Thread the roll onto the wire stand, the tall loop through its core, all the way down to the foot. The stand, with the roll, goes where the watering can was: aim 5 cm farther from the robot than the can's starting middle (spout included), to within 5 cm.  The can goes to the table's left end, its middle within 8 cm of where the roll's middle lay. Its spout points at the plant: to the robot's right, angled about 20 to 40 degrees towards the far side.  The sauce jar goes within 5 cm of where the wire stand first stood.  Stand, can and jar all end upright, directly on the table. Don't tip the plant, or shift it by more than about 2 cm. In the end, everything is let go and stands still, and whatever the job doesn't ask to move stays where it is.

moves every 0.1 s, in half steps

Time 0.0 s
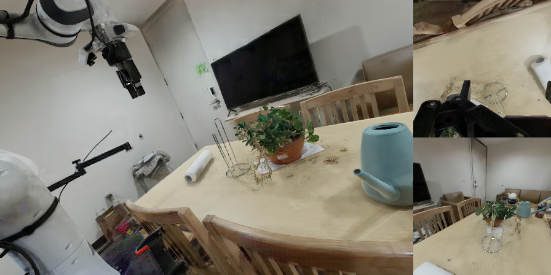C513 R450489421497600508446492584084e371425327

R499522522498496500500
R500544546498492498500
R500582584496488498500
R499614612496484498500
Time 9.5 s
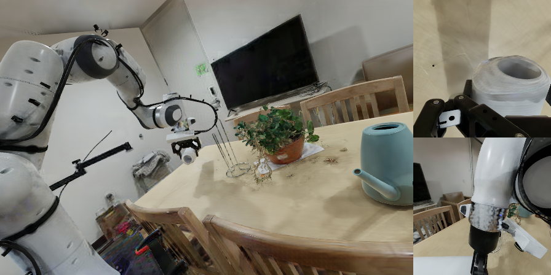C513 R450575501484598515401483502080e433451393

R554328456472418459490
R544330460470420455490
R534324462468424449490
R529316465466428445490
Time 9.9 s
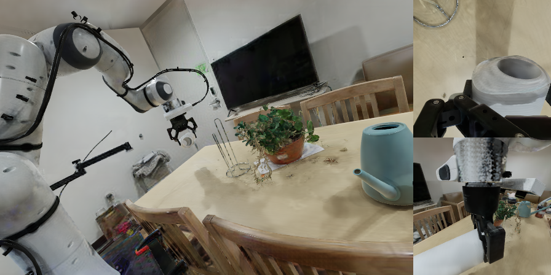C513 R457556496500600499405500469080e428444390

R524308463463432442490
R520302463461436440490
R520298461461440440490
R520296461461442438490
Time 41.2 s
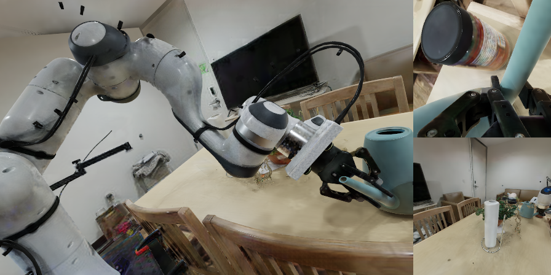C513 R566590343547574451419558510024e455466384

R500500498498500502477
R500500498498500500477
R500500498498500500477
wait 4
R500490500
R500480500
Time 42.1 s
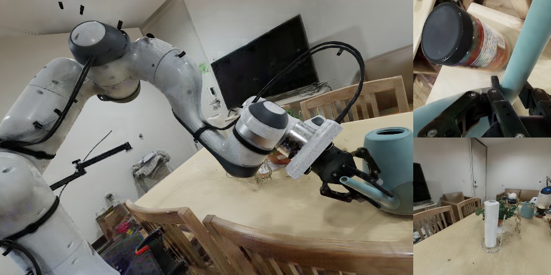C513 R566590343546574451419558509024e455466384

R502460500
R502442502
R500426504
R498418504
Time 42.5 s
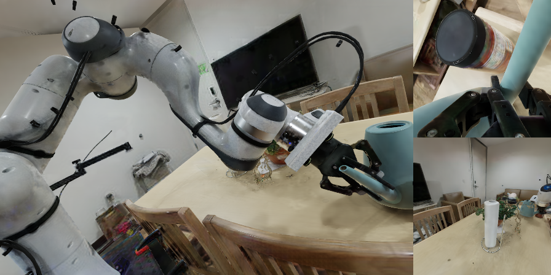C513 R567584342546573449419557508024e453463383

R492436504
R490456504
R488476503
R488488505
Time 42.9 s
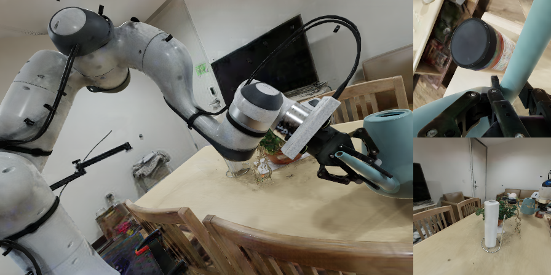C513 R567579342546573450418557509024e451458381

R492490504
R494490506
R496488506
R498488502
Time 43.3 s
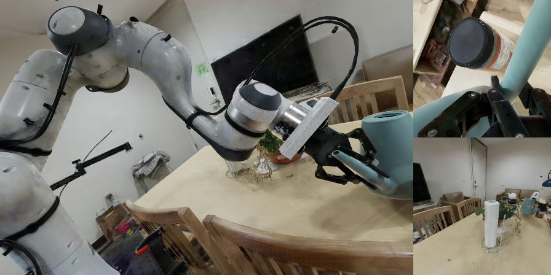C513 R566578343546573450418557508024e451458381

R500490500
R500494498
hold
hold
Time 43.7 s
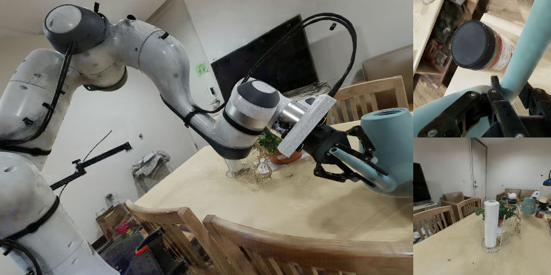C513 R565577343546573450419557509024e450456381

R502504502
R502504502
R504502502
R504502500
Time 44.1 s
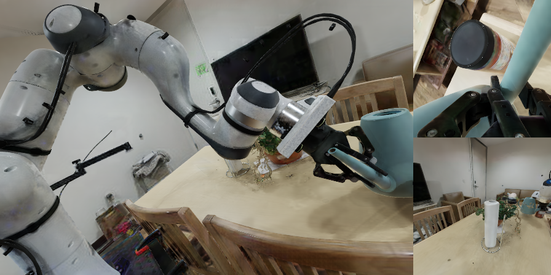C513 R565577343546573450419558510024e450456381

R504502500
R504462502
R502422504
R499358516500494500490
R489310526500492502490
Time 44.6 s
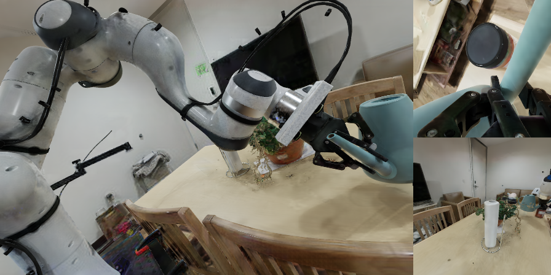C513 R568567344549572451421560509024e446451379

R472284551500484506490
R457278574500478508490
R439298609502470508490
R428320635502464508490
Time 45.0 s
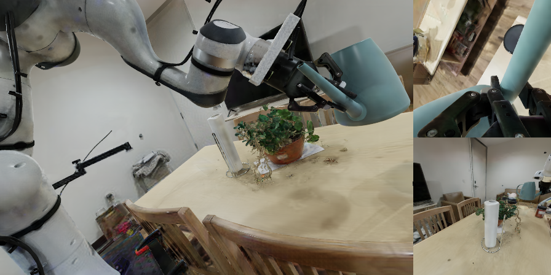C513 R567534356555571456421561501024e431434368

R419354662500458510490
R416378678500454510490
R412400688498452508490
R412414690498450506490
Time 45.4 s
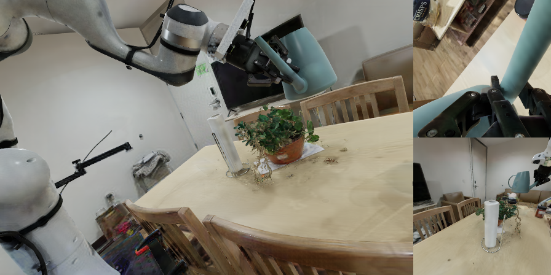C513 R556516385562573470422560485024e418425358

R410428690496448504490
R408436690496446504490
R404444686496448502490
R400448684494448502490
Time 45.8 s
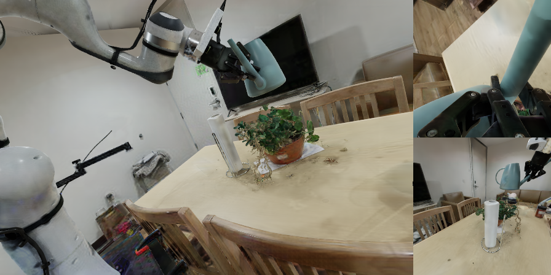C513 R544508412567573486427561468024e412423355

R392454681494448502490
R388460681496448502490
R379472677496448504490
R373482678498448504490
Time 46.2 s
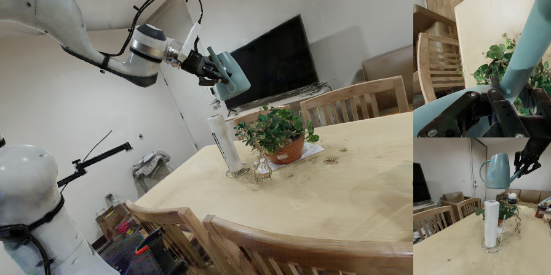C513 R525503444569573505440560448024e408422355

R369498678500444504490
R367512678500442504490
R367538672500440504490
R369560668500438504490
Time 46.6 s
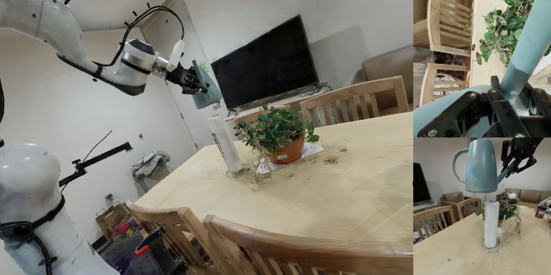C513 R503505471564573525457561434024e406423359

R375588662498434504490
R381608657498432504490
R390628651498432502490
R398640646500432502490
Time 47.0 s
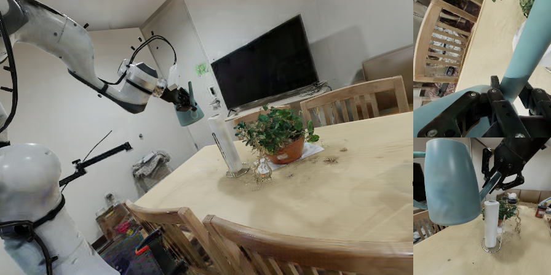C513 R482521492550574545481560423024e408427371

R408650640500432502490
R418656638502432500490
R432662635504436500490
R440670635504438500490
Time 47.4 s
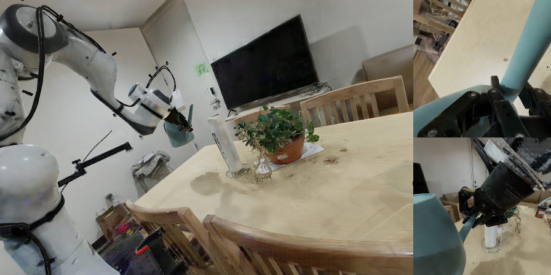C513 R466541507533575557504559419024e413434385

R449680626506442500490
R457684618506446500490
R476670597508458500490
R491652580510468500490
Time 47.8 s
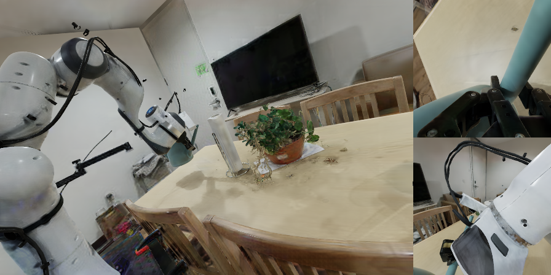C513 R455572519515577562526558423024e423454402

R507618562510480500490
R512592548510488500490
R518566537510492498490
R519548531510496498490
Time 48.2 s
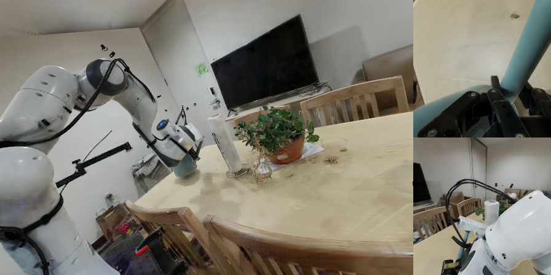C513 R455587523510576564530559425024e427468409

R515534527508498498490
R511528528508498498490
R509518526506500498490
R509510526506500498490
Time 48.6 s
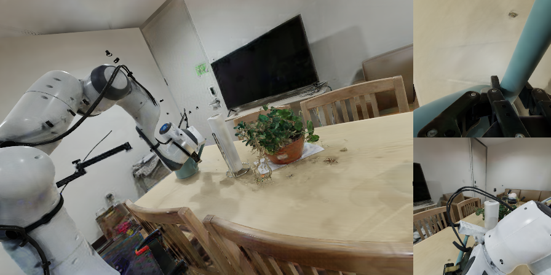C513 R455590523510576564531559426024e426471411

R511506524506500500490
R511506520506500500490
R513506517506500500528
R513506517506500500528
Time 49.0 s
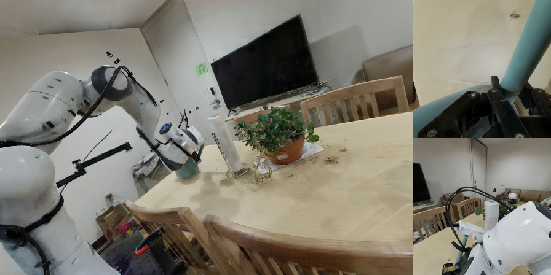C513 R455590525510575565531560426028e426472412

R511506516506500500528
R506510508502500500519
R504512502500500500509
R500508498
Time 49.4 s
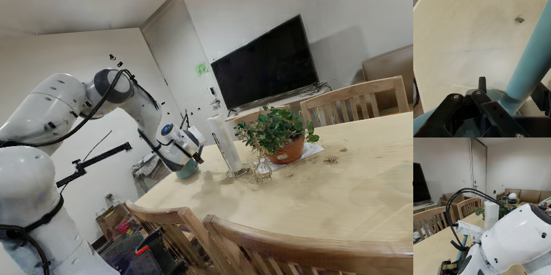C513 R456591526511574567531561427052e427474412

R500504498
hold
hold
hold
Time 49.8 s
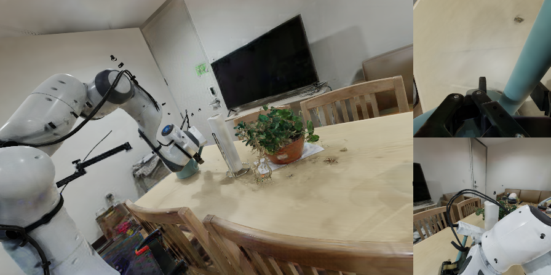C513 R456591526511574567531561427051e427475413

hold
hold
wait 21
R497484482
R495466468
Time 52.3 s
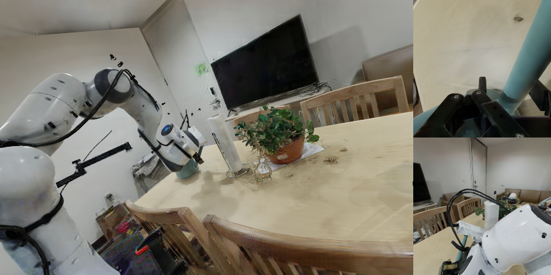C513 R456591526510574566531561427051e427474412

R494432442498510504500
R493404422496518508500
R496386416493540518500
R500378416487560529500
